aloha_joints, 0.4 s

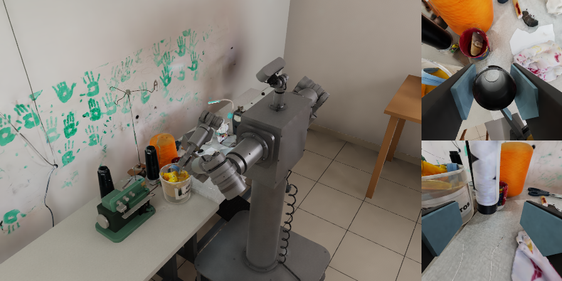R joints 115 -88 -5 85 -47 -68 -89, 379 -31 114, 86 37 -34, 39 -92 0, 71. L joints -134 -115 163 -75 -17 98 -60, 441 1 189, 35 -12 -93, -33 -94 0, 38. Camera -546 1206 1314, 49 -67 -56, -81 -59 0
[-2.341, -2.009, 2.849, -1.302, -0.301, 1.703, -1.054, 0.46, 2.006, -1.541, -0.094, 1.483, -0.817, -1.179, -1.553, 0.87]

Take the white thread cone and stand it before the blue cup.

[-2.312, -2.000, 2.853, -1.286, -0.279, 1.669, -1.041, 0.31, 2.005, -1.536, -0.098, 1.491, -0.818, -1.179, -1.553, 0.87]
